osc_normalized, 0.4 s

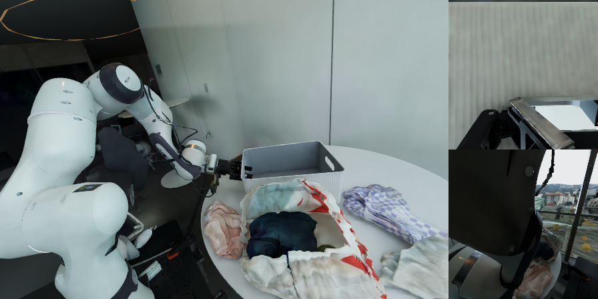R 580 249 99, 76 -54 -35, 58 81 0, 65. Camera 190 -397 564, 37 84 -39, 86 -47 -20

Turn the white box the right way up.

[-0.132, 0.093, 0.075, -0.002, -0.003, -0.006, -0.17]
